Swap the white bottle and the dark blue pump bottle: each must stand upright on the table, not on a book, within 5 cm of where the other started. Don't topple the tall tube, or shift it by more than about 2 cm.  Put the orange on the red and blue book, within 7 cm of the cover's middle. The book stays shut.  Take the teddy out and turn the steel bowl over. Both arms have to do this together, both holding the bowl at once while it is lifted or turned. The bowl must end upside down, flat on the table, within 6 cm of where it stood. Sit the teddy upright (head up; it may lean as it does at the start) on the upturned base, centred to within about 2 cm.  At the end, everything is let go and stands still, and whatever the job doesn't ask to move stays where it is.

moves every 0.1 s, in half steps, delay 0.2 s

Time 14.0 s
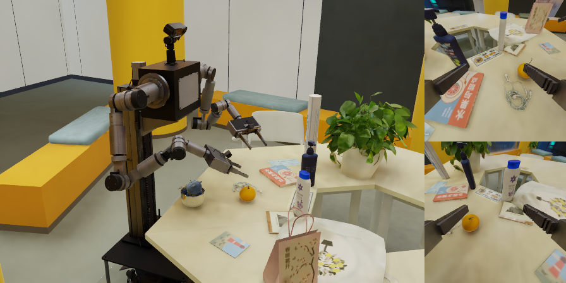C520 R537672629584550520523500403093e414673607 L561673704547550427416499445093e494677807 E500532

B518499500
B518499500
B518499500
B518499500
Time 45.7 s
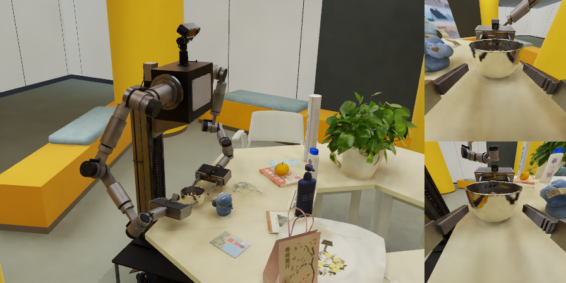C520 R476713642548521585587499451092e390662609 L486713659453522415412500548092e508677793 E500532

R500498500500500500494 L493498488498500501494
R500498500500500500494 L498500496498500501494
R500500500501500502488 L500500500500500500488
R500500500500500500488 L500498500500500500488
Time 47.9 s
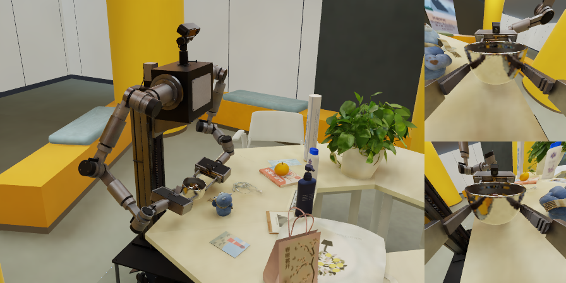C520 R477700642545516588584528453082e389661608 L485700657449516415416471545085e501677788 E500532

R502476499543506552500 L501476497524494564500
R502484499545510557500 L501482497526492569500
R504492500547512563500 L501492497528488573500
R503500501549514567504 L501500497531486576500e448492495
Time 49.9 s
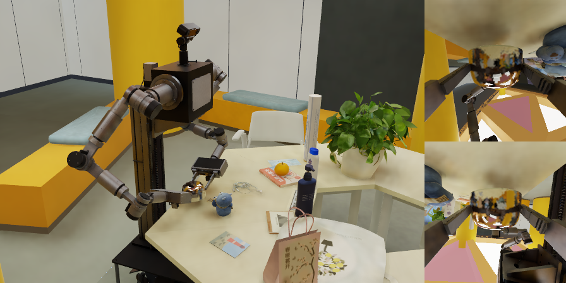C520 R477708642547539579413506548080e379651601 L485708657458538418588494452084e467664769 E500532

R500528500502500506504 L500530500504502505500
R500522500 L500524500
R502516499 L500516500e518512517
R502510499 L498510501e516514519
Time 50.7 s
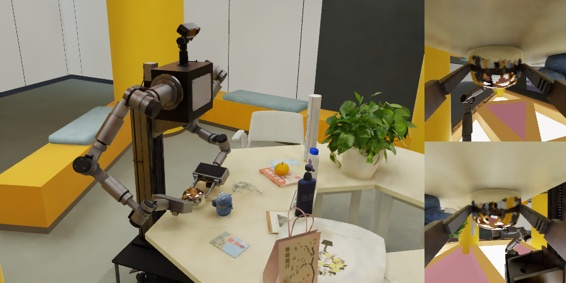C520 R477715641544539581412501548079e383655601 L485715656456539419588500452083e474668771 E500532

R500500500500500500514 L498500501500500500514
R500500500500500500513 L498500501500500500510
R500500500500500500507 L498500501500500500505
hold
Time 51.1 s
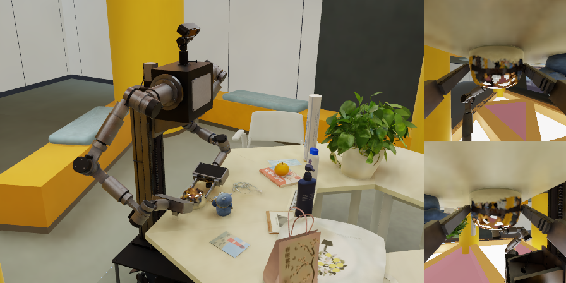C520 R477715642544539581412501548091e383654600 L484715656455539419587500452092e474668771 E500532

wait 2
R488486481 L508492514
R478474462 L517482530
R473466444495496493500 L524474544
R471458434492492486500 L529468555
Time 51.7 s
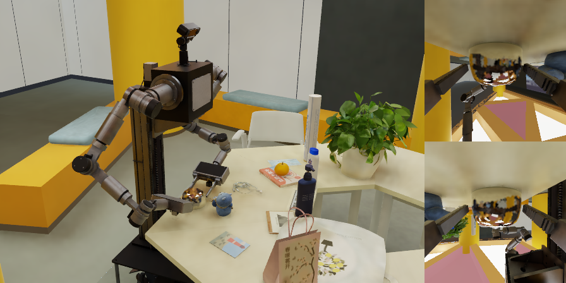C520 R475713638545539580412501548092e382653598 L486712659456539419588499452092e474669773 E500532

R489460446483476464500 L530466557
R510468461473462444500 L529468555
R520470464467458436500 L521476541
R521468466467456434500 L514484529
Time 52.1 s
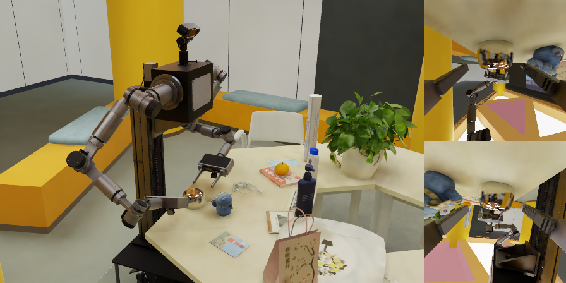C520 R473704627541538583410530530092e383650591 L493705671456539419588500452092e474670779 E500532

R522468465467456434500 L508492514
R522470465466456432500
R526472468468454431500
R527472470470454432500
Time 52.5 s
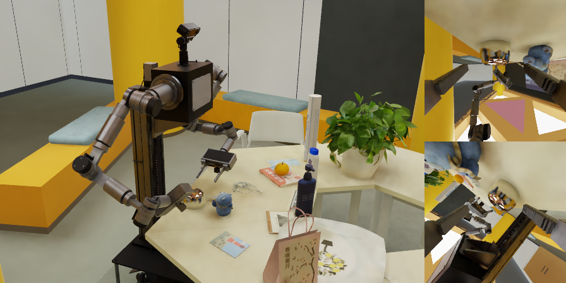C520 R477698620532541585436576488092e392653584 L495703674456539419588499452092e475670781 E500532

R534474473473452433500
R538478476473450433500
R544482480475446434500
R552486483478444436500
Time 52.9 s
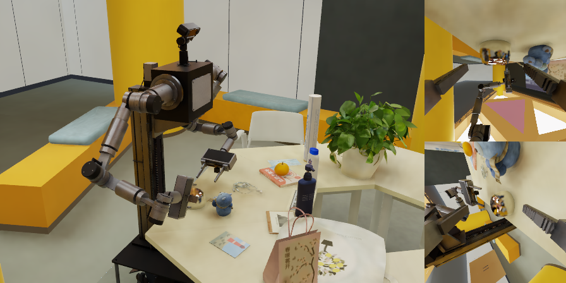C520 R484692614523545586493589455092e406656577 L495703674456539419588499452092e475671781 E500532

R556488488481442437500
R559488491481440438500
R563490491481440438500
R562492494482440440500
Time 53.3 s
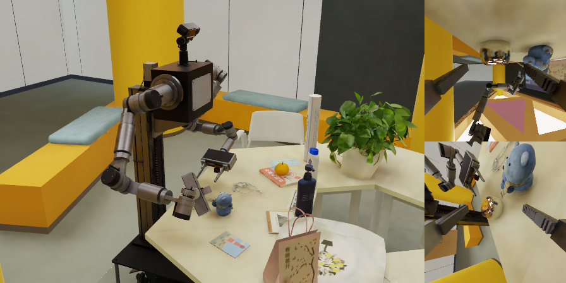C520 R495690611507552585555569454092e427659572 L495703674456539419588499452092e475671781 E500532

R562492492480438441500
R563492491481438438500
R556492494484446446500
R548492496485452452500
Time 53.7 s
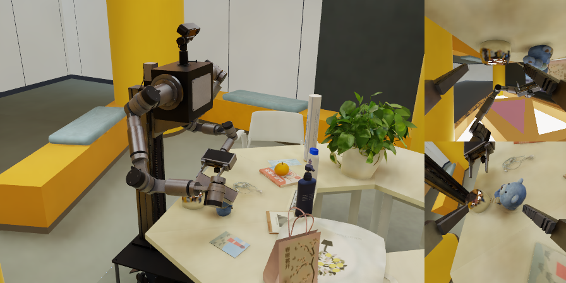C520 R508689609495563578595527484092e447656569 L495703674456539419588499452092e475671781 E500532

R535494495488466466500
R523496497494480479500
R511498500498490490500
hold
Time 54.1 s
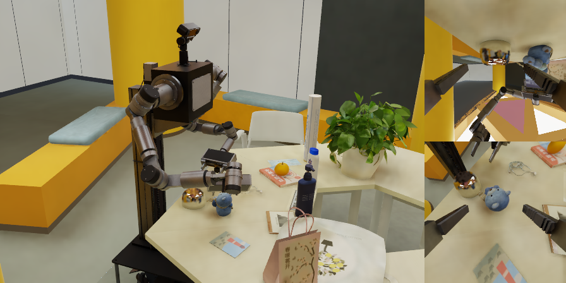C520 R516688608493571570600501510092e457653568 L495703674456539419588499452092e475671781 E500532

hold
hold
R500514515
R499528529
R497540540
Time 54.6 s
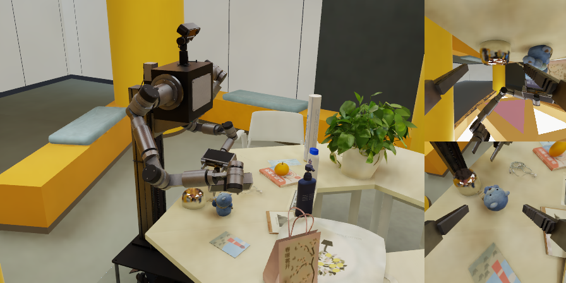C520 R516689609492571570599500511092e458654569 L495703674456539419588499452092e475671781 E500532

R496548549
R495544545
R496536538
R497528529
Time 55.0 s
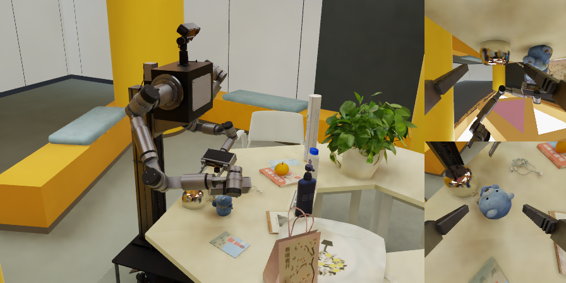C520 R516698618492571570599499511092e455658573 L495703674456539419588499452092e475671781 E500532

R496524523
R498512512500500500460
R499502503500500500460
R500500500500500500460
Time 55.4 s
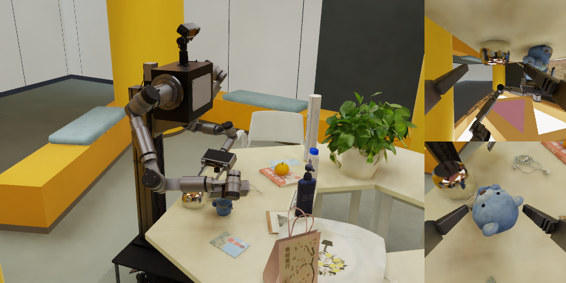C520 R515703623492571570599500511081e454660576 L495703674456539419588499452092e475671781 E500532

R500500500500500500469
R500500500500500500481
R500500500500500500481
R500500500500500500481
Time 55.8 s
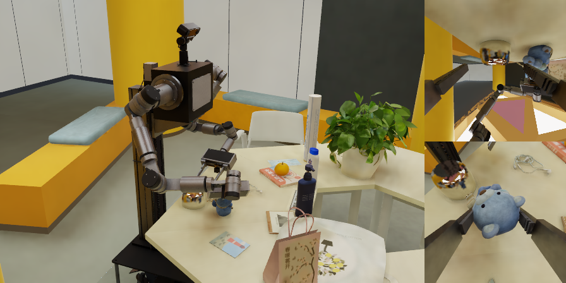C520 R515703623492571570599500511056e454661576 L495703674456539419588499452092e475671781 E500532

R496476502
R493452503
R491430504
R489416505
R491434504
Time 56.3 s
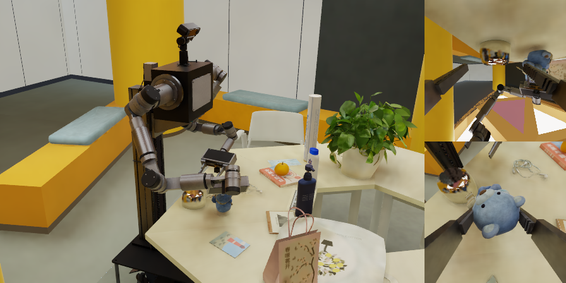C520 R514697624492571570599500511056e454660576 L495703674456539419588499452092e475671781 E500532

R494454502
R498476501
R500494500
hold
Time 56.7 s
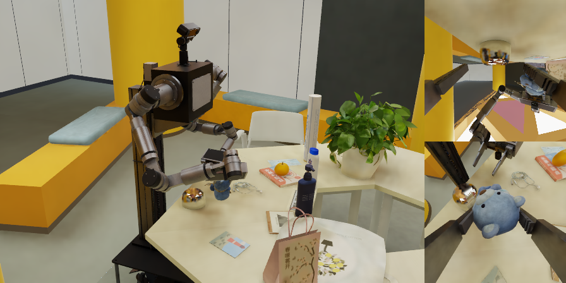C520 R513684625493571570599499511056e456658574 L495703674456539419588499452092e475671781 E500532

hold
R484498513
R465496525
R445496540
R430496550
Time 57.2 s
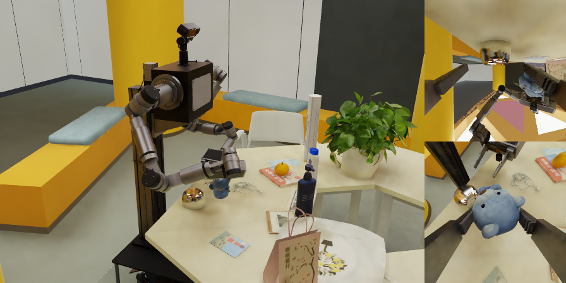C520 R510683627493571570599499511056e454659575 L495703674456539419588499452092e475671781 E500532

R423496555
R421496556
R426498551
R434498546
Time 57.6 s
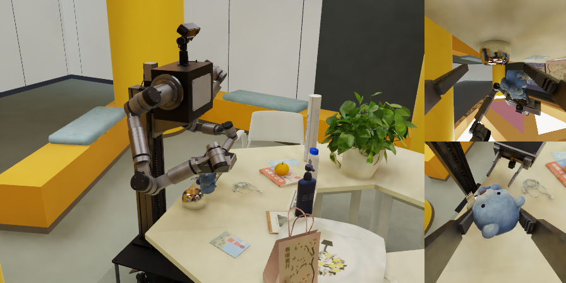C520 R493682639492571570599500512056e442664578 L495703675456539419588499452092e474671781 E500532

R457514528
R479530513
R491526504
R496520501
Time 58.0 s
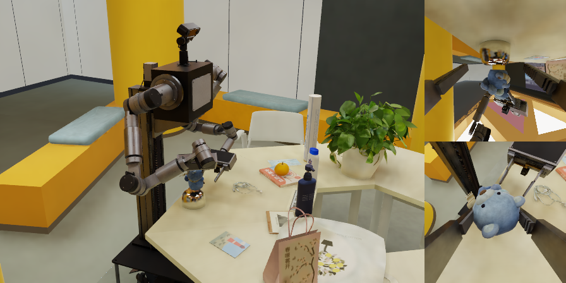C520 R483685646492571570599499511056e433666581 L495703674456539419588499452092e474671781 E500532

R500510500
hold
hold
hold
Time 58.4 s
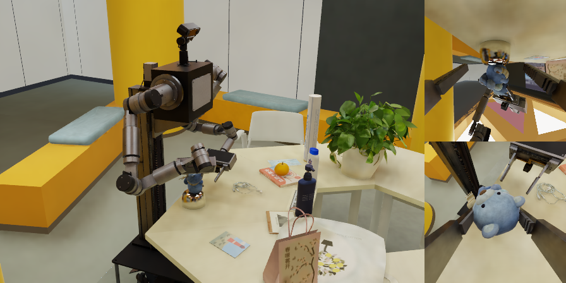C520 R483687646492571570599500511056e430666582 L495703674456539419588499452092e474671781 E500532

R500500500500500500536
R500500500500500500536
R500500500500500500527
R500500500500500500514
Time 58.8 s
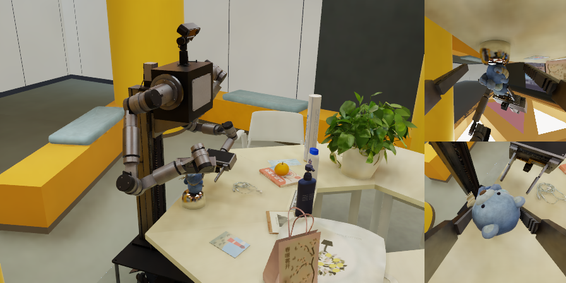C520 R483687646492571570599500511078e430666581 L495703674456539419588499452092e474671781 E500532

hold
hold
hold
hold
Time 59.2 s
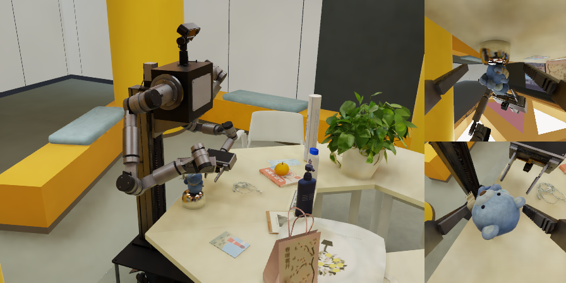C520 R483687646492571570599500511091e431666580 L495703674456539419588499452092e474671781 E500532

R502484484
R502466467
R508446445
R514430428
R522432422
R531440421
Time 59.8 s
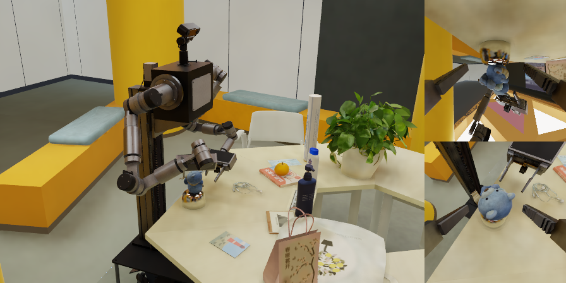C520 R484677635492571570599499511091e435662575 L495703674456539419588499452092e475671781 E500532

R524458443
R519472462
R510488481
R502496495
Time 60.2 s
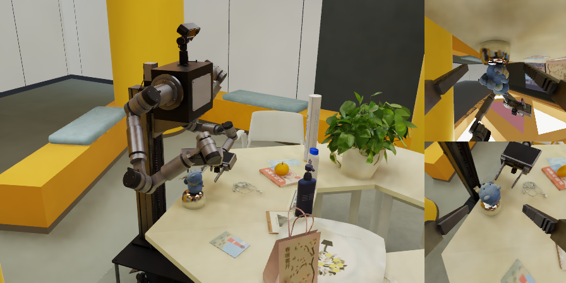C520 R489668623493571570599499511091e443657569 L495703674456539419588499452092e475671781 E500532

R500500500
hold
hold
hold
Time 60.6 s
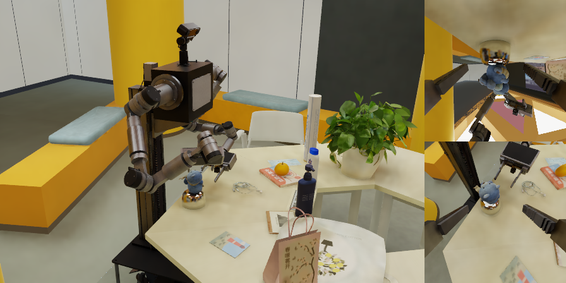C520 R490667621493571570599499511091e444656568 L495703674456539419588499452092e475671781 E500532

hold
hold
hold
hold
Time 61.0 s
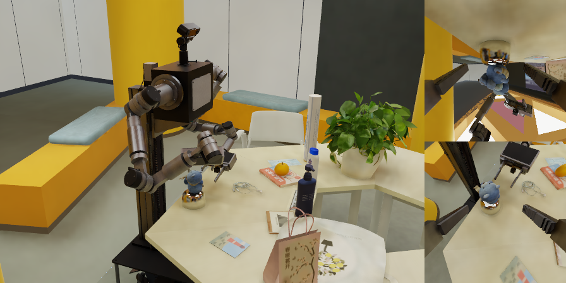C520 R490667621493571570599499511091e444656568 L495703674456539419588499452092e475671781 E500532

hold
hold
hold
hold
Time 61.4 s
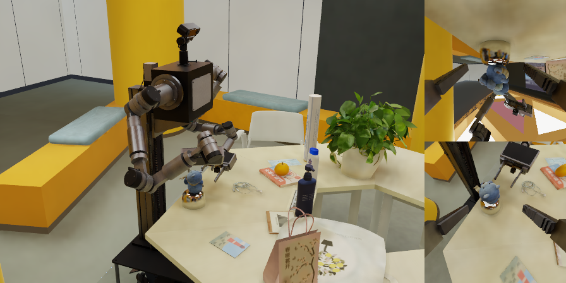C520 R490667621493571570599499511091e444656568 L495703674456539419588499452092e475671781 E500532

hold
hold
hold
hold
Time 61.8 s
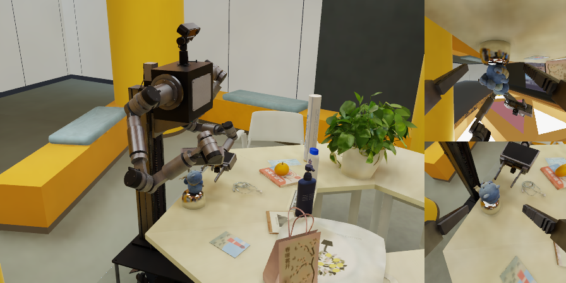C520 R490667621493571570599499511091e444656568 L495703674456539419588499452092e475671781 E500532

done
